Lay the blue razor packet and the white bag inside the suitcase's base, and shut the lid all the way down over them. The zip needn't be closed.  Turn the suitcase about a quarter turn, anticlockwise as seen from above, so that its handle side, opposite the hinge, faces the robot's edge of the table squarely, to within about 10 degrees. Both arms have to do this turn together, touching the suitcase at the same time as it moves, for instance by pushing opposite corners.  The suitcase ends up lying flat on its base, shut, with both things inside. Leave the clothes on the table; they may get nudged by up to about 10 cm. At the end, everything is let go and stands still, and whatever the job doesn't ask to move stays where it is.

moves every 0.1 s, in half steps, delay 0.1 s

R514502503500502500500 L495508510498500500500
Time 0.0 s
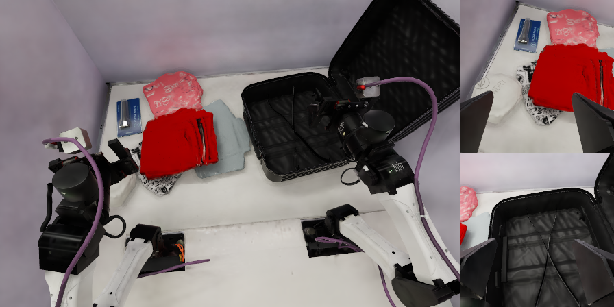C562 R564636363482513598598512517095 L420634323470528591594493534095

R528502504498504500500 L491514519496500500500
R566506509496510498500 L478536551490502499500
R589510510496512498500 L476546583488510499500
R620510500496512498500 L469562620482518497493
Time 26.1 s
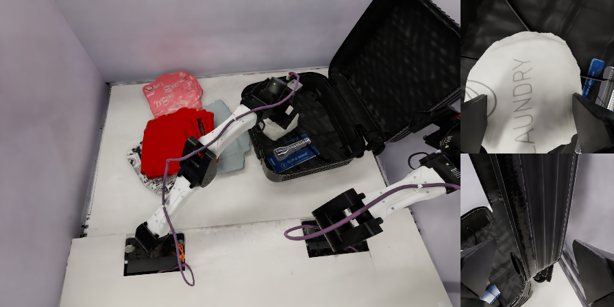C562 R638641352527513595591529471095 L547697396556566549567498426094

L474506506497492508500
L473496508499492508500
L473496508499492508500
L475496508500494506500
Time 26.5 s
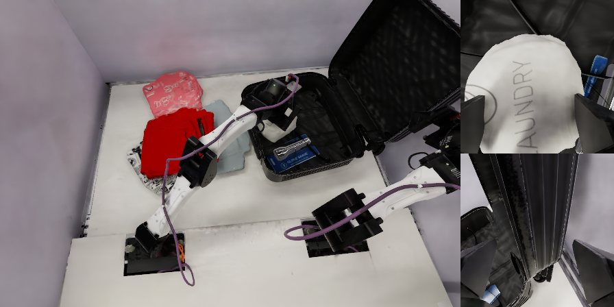C562 R638641352527513595591529471095 L546698395555568549568498427094

L481494509502494504500
L486478505
L490462501
L490422493506500496500
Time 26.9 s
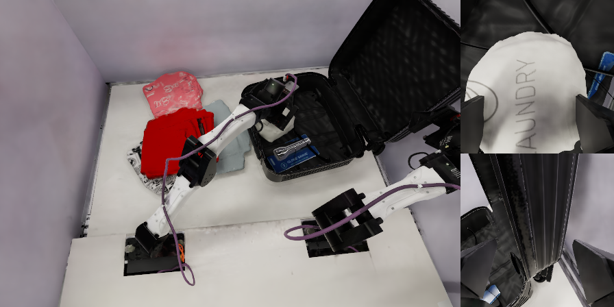C562 R638641352527513595591529471095 L543699396551570550570499429094

L493382489509500493500
L495350480519502481500
L500318472530504468500
L506330472535504464500
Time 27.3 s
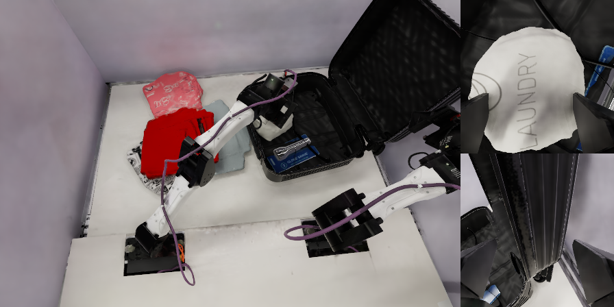C562 R638641352527513595591529471095 L539693394548572550571500430094

L527326490541506457500
L547354509539506459500
L547404511528506468500
L544436507520506475500
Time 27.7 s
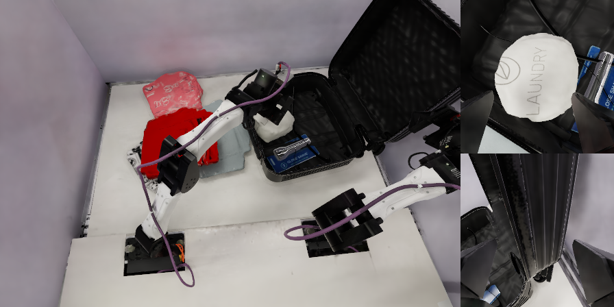C562 R638641352527513595591529471095 L536677391554562557572501431094

L538446503516506479500
L538446501516506479500
L538442501516508479500
L536444501513506481500
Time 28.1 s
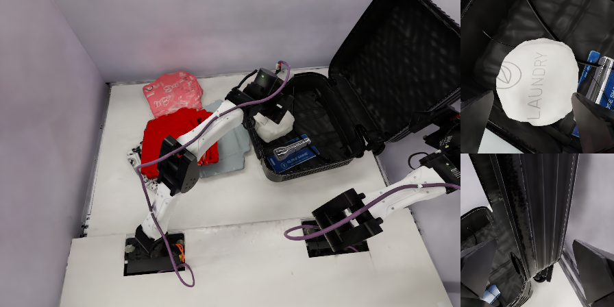C562 R638641352527513595591529471095 L536678392554561558572502431094

L530442500513506483500
L526448500511506485500
L518456499509504487500
L510470503505502490500
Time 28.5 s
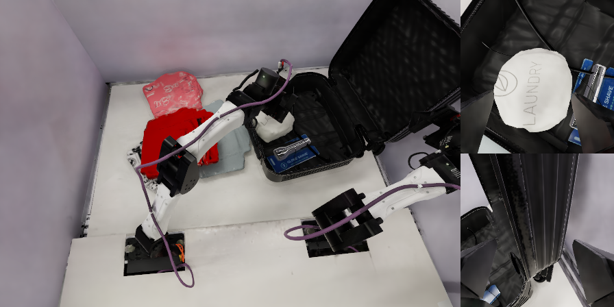C562 R638641352527513595591529471095 L539672392559555560571501430094

L504488502
L500506502
L498512502
L498512502
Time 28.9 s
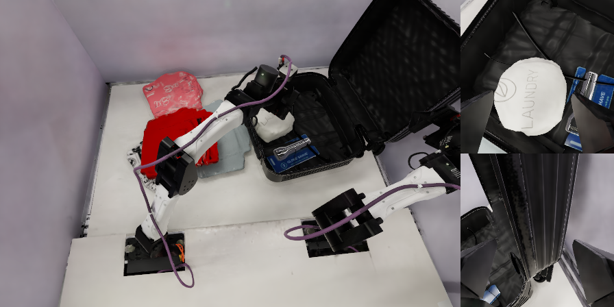C562 R638641352527513595591529471095 L540669392561552560571500429094

L498512502
L498512502
L498512502
L498512502
L498512502
L498514502
L498516500
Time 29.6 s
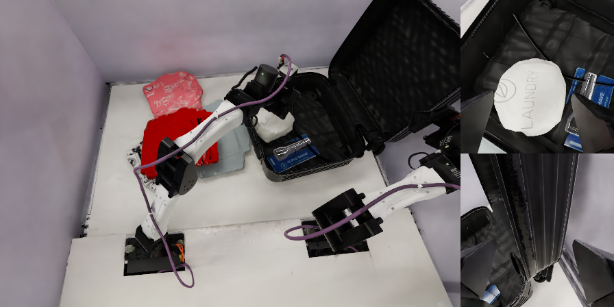C562 R638641352527513595591529471095 L540668392561551561571500429094

L498516500
L500518500
L500516500
L500512500
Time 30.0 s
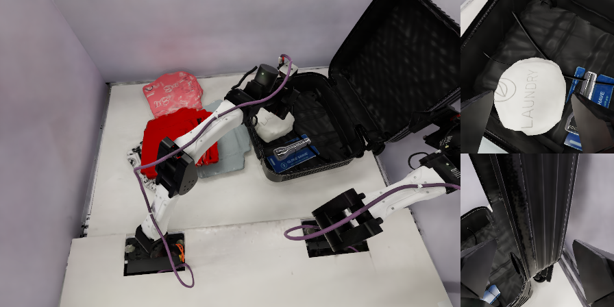C562 R638641352527513595591529471095 L540669392560552560571500429094

L500506500
hold
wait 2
R505502514 L499490492504502498493
R510506527 L499484484506504494493
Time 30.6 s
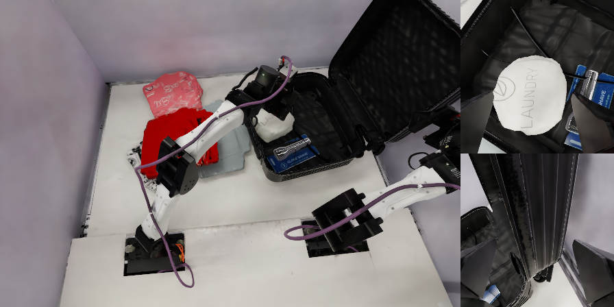C562 R638641352527513595591529471095 L540671392560553560571500429093

R520510552500498498500 L499462458513510485474
R531512568 L501426432520516475479
R535508573502502494500 L509364400535526458460
R535496569503506492500 L522310385546532443469
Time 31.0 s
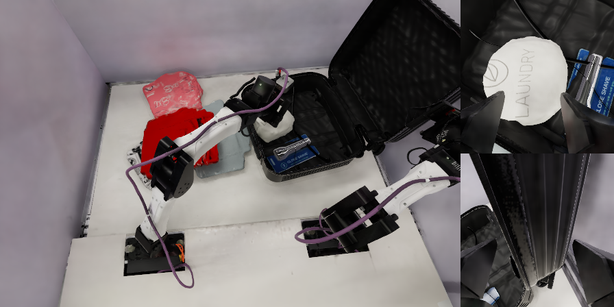C562 R640646361522516596591531474095 L537677383562555556568498427060

R530482564507508488500 L533292380553536436460
R526470564507508484500 L536298382553538436467
R500452550514506471500 L557332428542530449468
R471436542517502457500 L573368467531522464483
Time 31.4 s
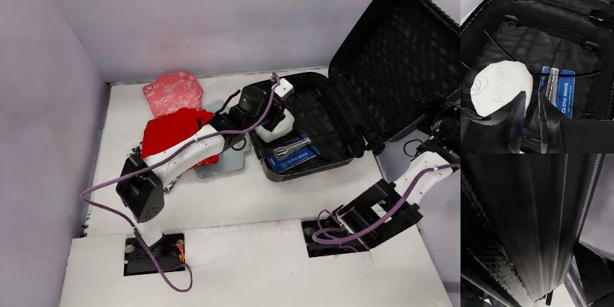C562 R642649368524517595591530471095 L540655368579528554557498418010

R436424520522500443500 L568406499520514477500
R405416505527494432500 L555436512513508485500
R380408494531486426500 L532468506507506492500
R366408491531480424500 L516484499504504496500
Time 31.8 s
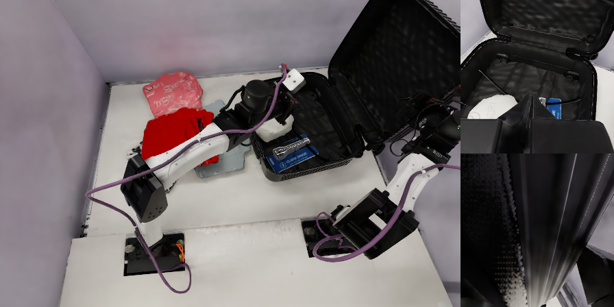C562 R636646369534508594593509465095 L550642368585514551551500414000

R366422491529478426500 L511486493504504496500
R370438491527480426500 L507486490504504496500
R372452489525480428500 L507486490504504496500
R375464485525482430500 L507486490504504496500
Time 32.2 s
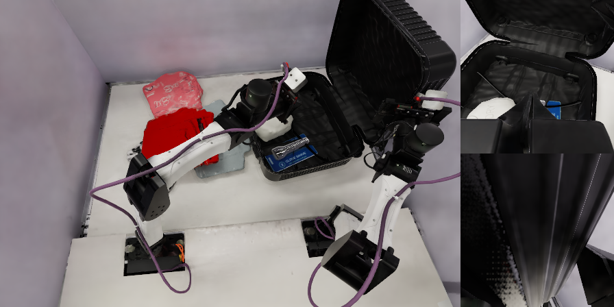C562 R619641366528490595593481470095 L550642368585514551551500414000

R381478484523484431500 L507486492504504496500
R389492480523490433500 L504486494
R415506478520498439500 L502486498
R439508478520508447500 L500488500
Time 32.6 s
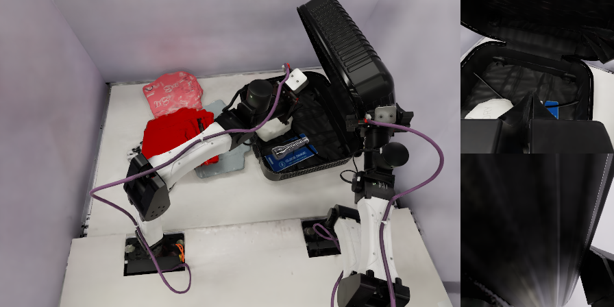C562 R598640363509473596586454479095 L551641367586513549550500413000

R461506481517510457500 L500490500
R475502484515512465500 L498492500
R493494487512512477500 L498496500
R507486490511512487500
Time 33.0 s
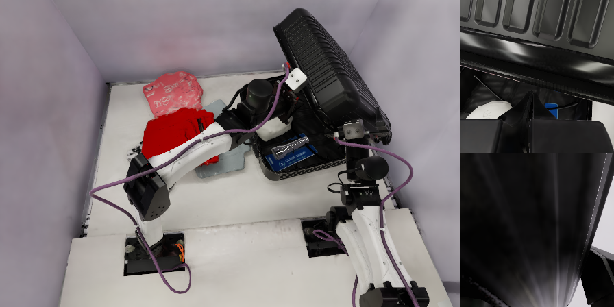C562 R589643362501468595577440479095 L551640367586512549550500413000

R515484491508514495500
R517484491508512499500
R515486493508512501500
R515488493508510501500
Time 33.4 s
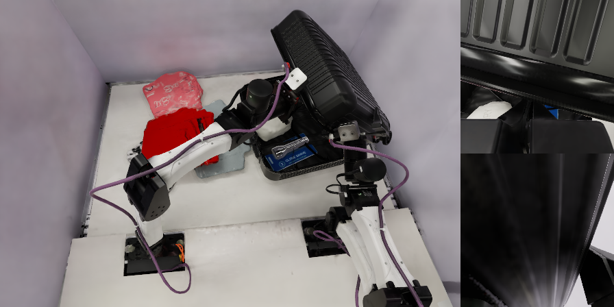C562 R590643361502467594575438477095 L551640367586512549550500413000

R512490495506508500500
R508494497504506500500
R504496498
hold
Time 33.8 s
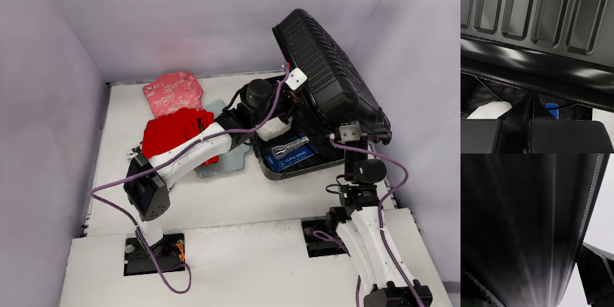C562 R592641361506464593574439471095 L551640367586512549550500413000

hold
R496504502
R496504502
R496504502
R496504502
R498504502
R498502502
R498502502
R493508491494500500500
R487514479490504497500
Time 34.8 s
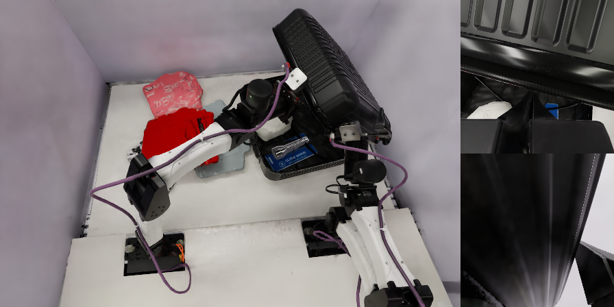C562 R591641360507464593573439471095 L551640367586511549550500413000

R481524459476510494500
R482530443465516491500
R492528437453518491500
R504532444441518486500
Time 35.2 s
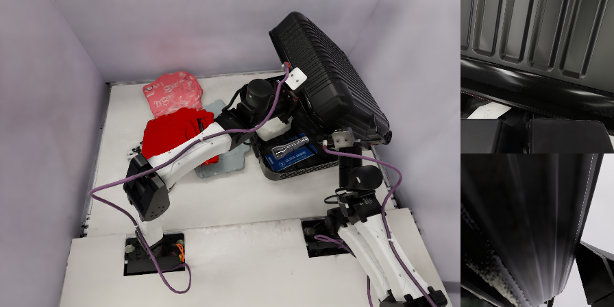C562 R584643353504472596574437478095 L551640367586511549550500413000

R519542453431514483500
R525548452427508483500
R528546450429496487500
R520550449428486491500
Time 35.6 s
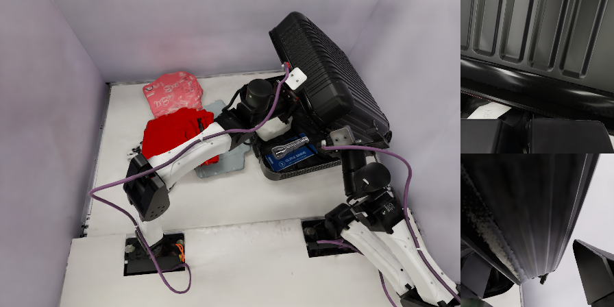C562 R584644348504499600570428496095 L551640367586511549550500413000

R518546449438482498500 L488508499
R508540450446478502500 L476518496498498502500
R495528462464478505500 L450544492498494504500
R472524476474474504500 L430556493498492502500
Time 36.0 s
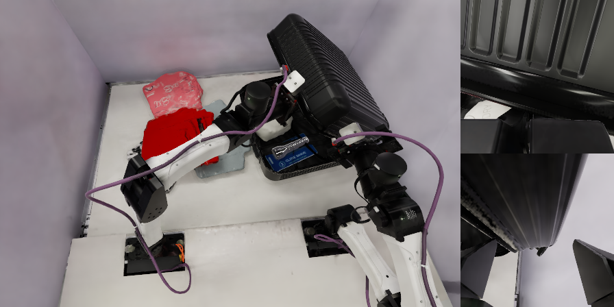C562 R592647342507522597570429511095 L548644365586515549550500413000

R459522487482472503500 L424580493500492502500
R465510491488478501500 L428586497502492500500
R481498491494486502500 L444590498506494494500
R489492491498492502500 L456592499511494491500
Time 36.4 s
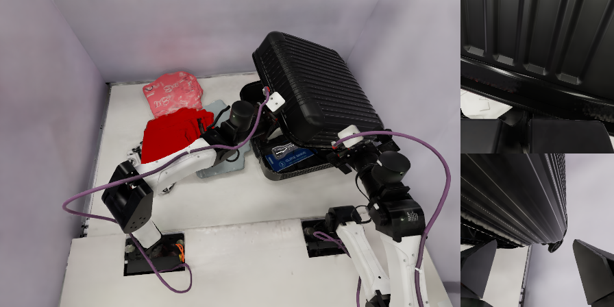C562 R588651341497530595569431523095 L535664360582525551553498415000

R492490493 L472580502513496487500
R496496496 L482566505515498483500
L497536514520498479500
L509524519520500479500
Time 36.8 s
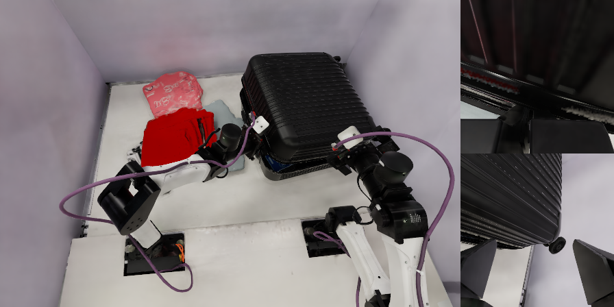C562 R587650340495530595568432526095 L526685357580529553556498417000

L507512515520500479500
L499508508515500483500
R508506503492504501490 L482510497511500487500
R514516505480508503490 L471512486507502492500
